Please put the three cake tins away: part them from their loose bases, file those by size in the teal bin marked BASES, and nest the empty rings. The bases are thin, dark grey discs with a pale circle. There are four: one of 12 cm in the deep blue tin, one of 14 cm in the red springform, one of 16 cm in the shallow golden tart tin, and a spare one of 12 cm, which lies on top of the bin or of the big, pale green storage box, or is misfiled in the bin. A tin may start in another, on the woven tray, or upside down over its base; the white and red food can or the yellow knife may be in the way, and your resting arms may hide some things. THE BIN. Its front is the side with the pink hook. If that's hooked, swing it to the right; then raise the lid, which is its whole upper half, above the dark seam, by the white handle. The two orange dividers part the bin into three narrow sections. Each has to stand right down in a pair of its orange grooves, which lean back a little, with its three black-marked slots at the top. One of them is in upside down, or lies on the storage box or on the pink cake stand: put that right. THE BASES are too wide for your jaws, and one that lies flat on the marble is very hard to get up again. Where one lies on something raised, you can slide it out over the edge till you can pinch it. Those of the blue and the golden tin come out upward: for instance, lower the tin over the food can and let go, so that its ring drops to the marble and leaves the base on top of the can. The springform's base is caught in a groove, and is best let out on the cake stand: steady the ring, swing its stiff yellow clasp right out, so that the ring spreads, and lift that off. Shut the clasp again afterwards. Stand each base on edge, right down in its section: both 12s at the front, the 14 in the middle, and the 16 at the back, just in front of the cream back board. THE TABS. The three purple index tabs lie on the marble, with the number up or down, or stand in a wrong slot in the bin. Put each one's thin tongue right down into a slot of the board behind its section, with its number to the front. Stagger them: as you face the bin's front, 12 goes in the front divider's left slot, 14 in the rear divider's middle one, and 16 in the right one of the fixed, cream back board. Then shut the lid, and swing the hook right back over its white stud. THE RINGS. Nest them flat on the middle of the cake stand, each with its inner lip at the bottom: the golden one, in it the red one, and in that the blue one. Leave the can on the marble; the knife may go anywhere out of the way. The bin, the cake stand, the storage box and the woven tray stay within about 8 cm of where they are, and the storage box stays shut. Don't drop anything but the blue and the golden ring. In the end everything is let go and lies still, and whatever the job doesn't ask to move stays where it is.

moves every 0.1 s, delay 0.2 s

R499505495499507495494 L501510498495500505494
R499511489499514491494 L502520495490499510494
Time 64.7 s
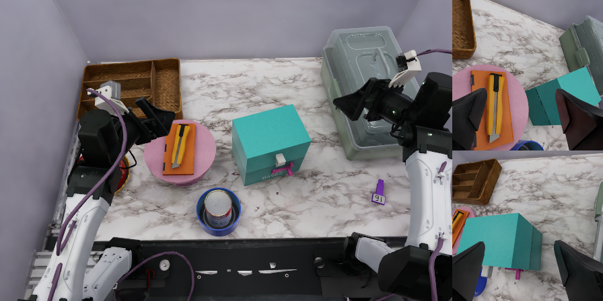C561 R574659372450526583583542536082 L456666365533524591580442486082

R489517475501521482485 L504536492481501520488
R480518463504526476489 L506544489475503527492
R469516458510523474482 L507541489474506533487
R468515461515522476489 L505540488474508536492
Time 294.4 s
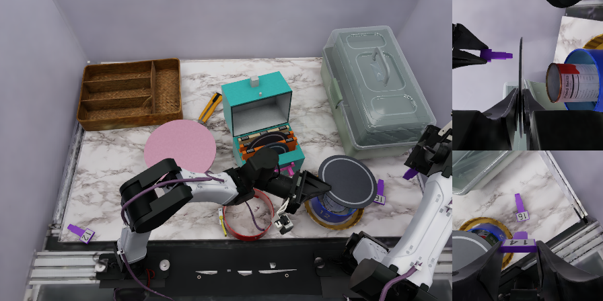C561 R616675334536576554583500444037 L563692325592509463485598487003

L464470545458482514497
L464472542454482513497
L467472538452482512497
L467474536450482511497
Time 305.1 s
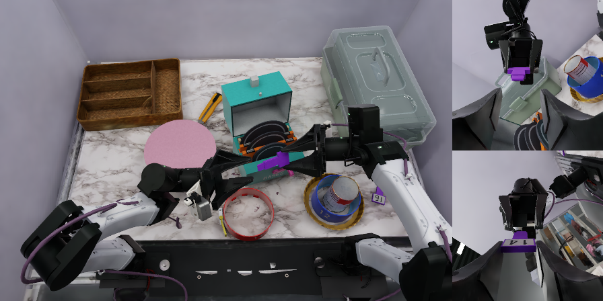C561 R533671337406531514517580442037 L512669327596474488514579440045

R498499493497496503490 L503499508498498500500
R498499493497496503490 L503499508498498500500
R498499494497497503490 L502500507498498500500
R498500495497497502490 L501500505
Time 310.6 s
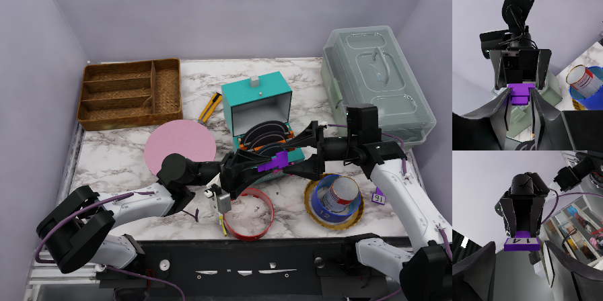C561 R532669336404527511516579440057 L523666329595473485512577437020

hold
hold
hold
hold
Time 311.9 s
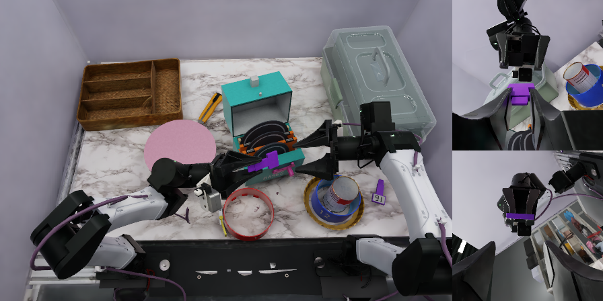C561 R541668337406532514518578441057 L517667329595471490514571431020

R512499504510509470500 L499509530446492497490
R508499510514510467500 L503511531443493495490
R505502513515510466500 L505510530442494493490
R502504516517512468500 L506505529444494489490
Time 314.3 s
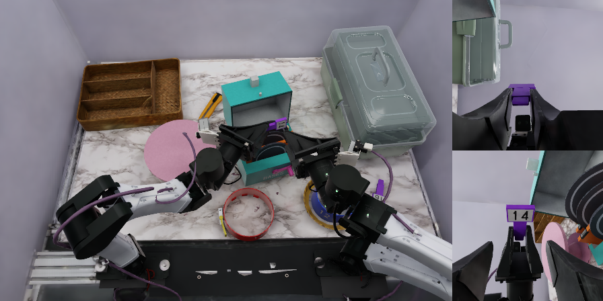C561 R538669350477507597520598498062 L523673361554491584484401500019

R504496505501503502500 L507499502
R502497504 L506500502
R501497502 L504501501
R501499502 L502502500
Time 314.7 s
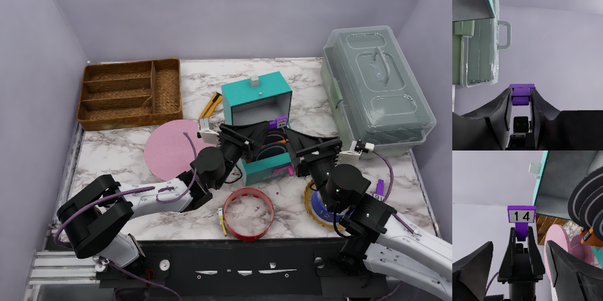C561 R539668350478505597518598499062 L524672361553491584483401501019

hold
hold
hold
hold
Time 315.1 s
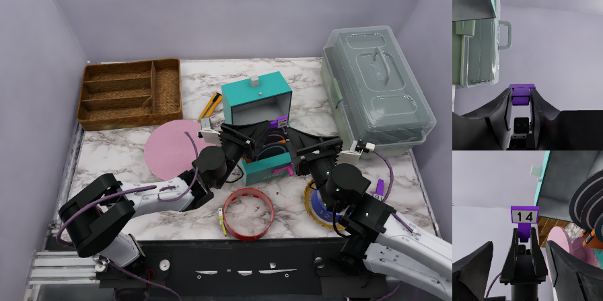C561 R539668351479505598517599499062 L524673362553492584483401502019

hold
R497498506501498503500
R494497513502496506500
R493497518502495507500
R491497519502494506500
R489497515502494504500
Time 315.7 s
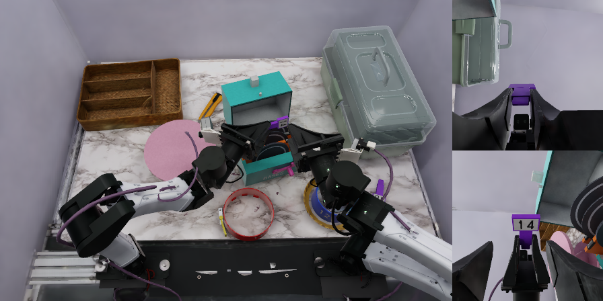C561 R541668354482504598515599499062 L524673362554492584483401502019

R488495514502494503500
R489497512502495502500
R492499512501496501500
R493495507501496501500
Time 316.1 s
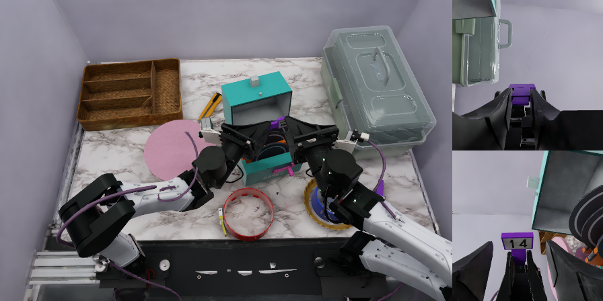C561 R539671361481506598514599497062 L524673361554492584483401502019

R494492502502496502500
R494488499503496502500
R494487498503497502500
R495488498503497502500
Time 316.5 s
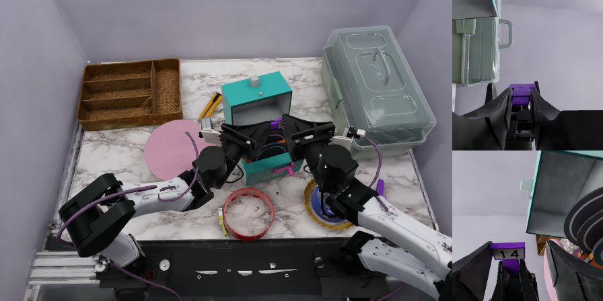C561 R539673364481507598515599495062 L525673362554493584483401502019

R495489499502497502500
R495489499502497502500
R496491499502498502500
R498495499
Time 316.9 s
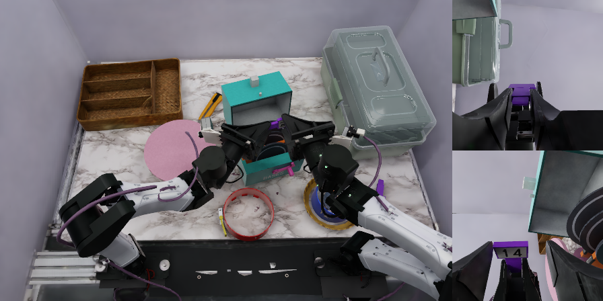C561 R538672364479506598514599497062 L525673362554493584483401502019

hold
hold
hold
hold
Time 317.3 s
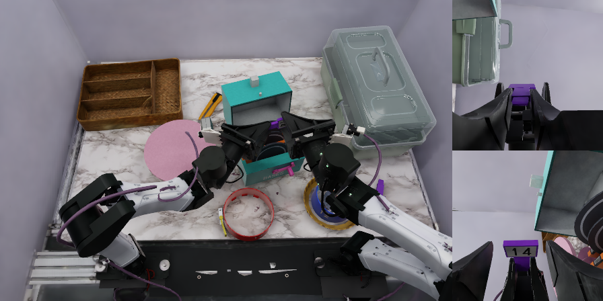C561 R538670364478504597513599498062 L525673362554492584483401502019

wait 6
R501502500500500499460
R501502500500500499460
R501502500500500499460
R500501500500500500463
R500501500500500500463
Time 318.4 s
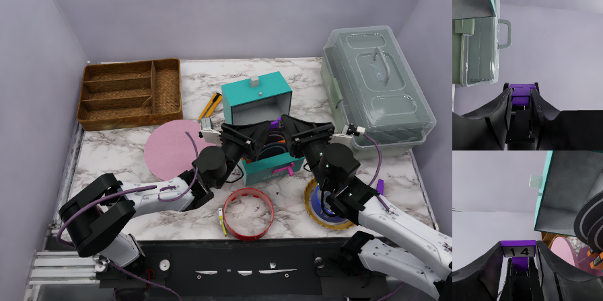C561 R538670364478505597513599498037 L524673362554492584483401502019

R500501500500500500463
L500500500500500500520
L500501499500500501520
L500501499500500501518
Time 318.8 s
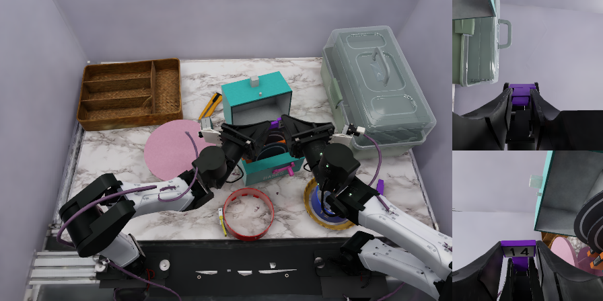C561 R538670364478505597513599498037 L524673362554492584483401501019

hold
hold
R500502500
R500502500
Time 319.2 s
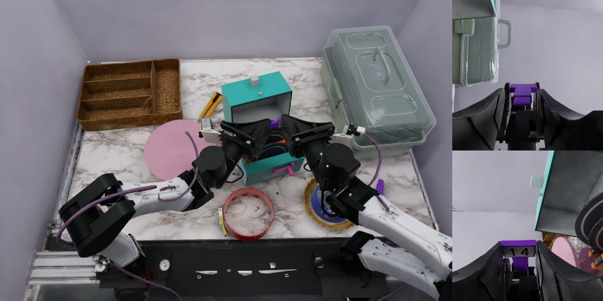C561 R538670364478504597512599499037 L524673362554492584483401501038

hold
R500502500
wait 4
R507499497500499497490 L494502492
R515498495500499495490 L487503484499499500500
R520494496501501489490 L481507473499499501500
R521492498503503484490 L477514467498499503500
R506497504503501475490 L472524469498500511500
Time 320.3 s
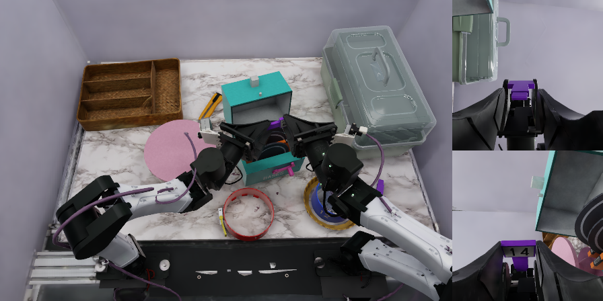C561 R540668363478503598513599500037 L523671359555491583483402501038

R495497509503499470490 L467533474498500518500
R486495514505496461490 L450544479498498528500
R481494517507495454490 L438552481497496535500
R480496518507494450490 L427556485497494541506
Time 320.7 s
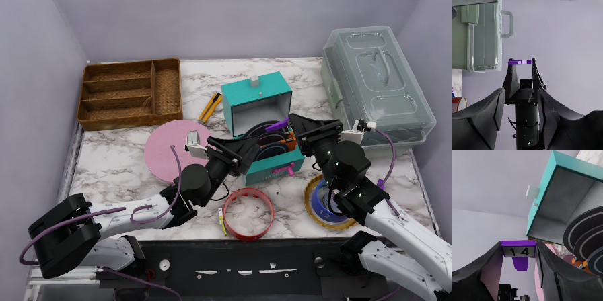C561 R543668364480505598531595502037 L515673348556493582488401500038

R479496517508493448490 L423558489496494545506
R482495517509493447490 L424560489494494548508
R484495518509492447490 L427565487491495551500
R485493519509492449490 L430568484487496552505
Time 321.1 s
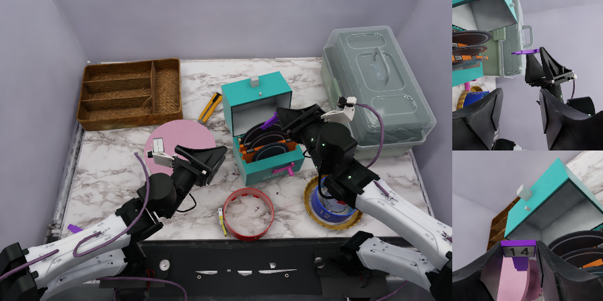C561 R536668371477509597568573509037 L492675343550502587513401495044

R484490520509493451490 L430563483486496551500
R485491517509493458490 L431555482484495549500
R486493515508494464490 L432549480483495546500
R492502510507496470490 L432546479479494543505
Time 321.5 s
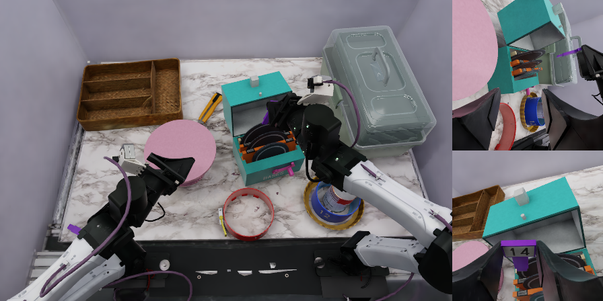C561 R531667377474513596591536520037 L470685341535522591551414501049

R494506507507496475490 L431544478477493541505
R497511502506498483490 L431542475474491536506
R499513499505499491490 L434541472472491532500
R501519497503500495490 L437542467469489526500
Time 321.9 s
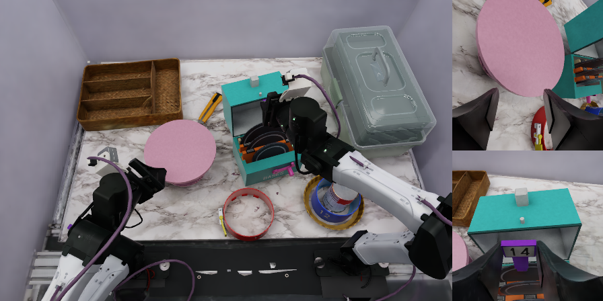C561 R527670380472516595596510526037 L451694338514542590576438518053

R502522496501501496490 L440543463468487522500
R501510498 L444541458468484515500
R499500500503501499490 L447537456470481510500
R499494501503501500490 L449536454473476504500
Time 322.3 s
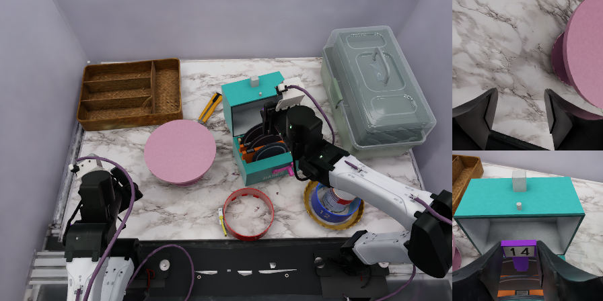C561 R528678379472519594596502528037 L426705329479564574583471548055

R499494501503502500490 L452537453476474500500
R500496501 L456540456480473496500
R500496501 L460543460483473493500
R500497501 L469540475488482493500
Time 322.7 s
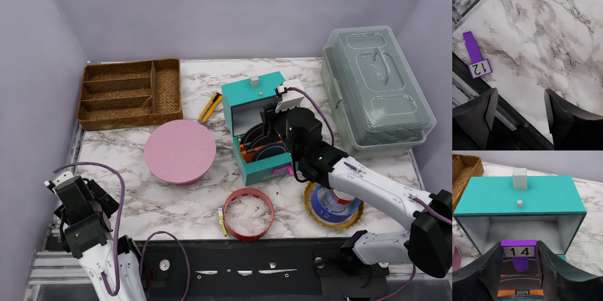C561 R528678379472518594596502529037 L408712316454576547564491577055

L474535488493488495500
L484531498496495496500
L489529501498498497500
L494521502499499497500
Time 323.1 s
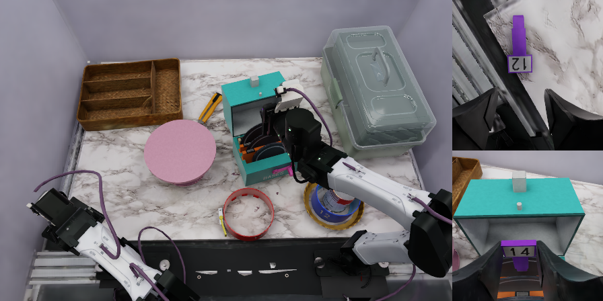C561 R528678379473516595596501527037 L399723306452584525544499590055

L496515500
L498509500
L500509499
L501509499500498497500
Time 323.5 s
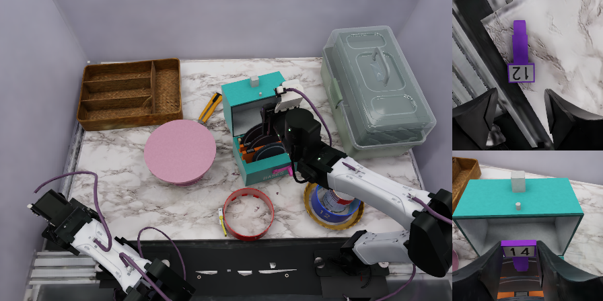C561 R528678379474516595596500527037 L397727307452585524544500590055

L502510498500498497500
L502509498500498497500
L502507499
L501503500
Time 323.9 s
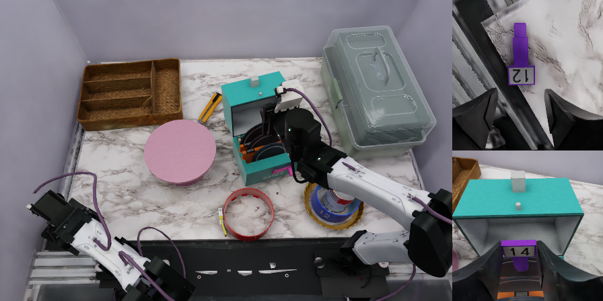C561 R528678379474516595596500527037 L397728307453585524544499590055

hold
hold
hold
hold
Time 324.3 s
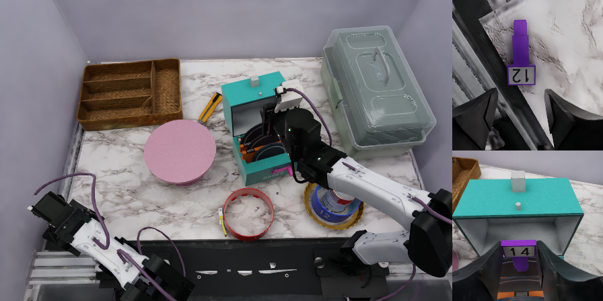C561 R528678379474516595596500527037 L397729307454585523544499590055

R498502500
R497505501499499499490
R497508502498499499490
R497510502498500498490
R497509502
R498508502500499500490
R500507500502499502490
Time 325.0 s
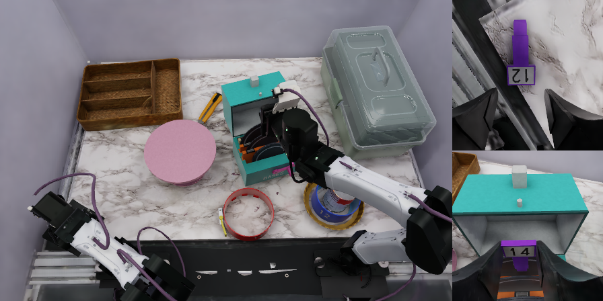C561 R527680379474519595596499527037 L397729307454585523543499590055

R501508497503499503490
R503513494503499503490
R504514493503499503490
R504513492502498503490
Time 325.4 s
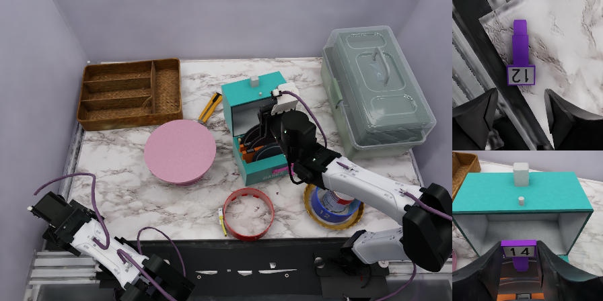C561 R526683380473518595596500527037 L397729307454585523543499590055

R504512491502498502490
R502506493502498502490
R502501495502499502490
R501496496502499502490
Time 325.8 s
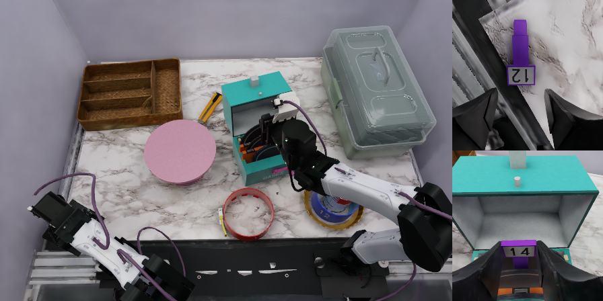C561 R528689378473518595596500527037 L397729307454585523543499590055

R501497496
R501498496
R501498496
R501498496
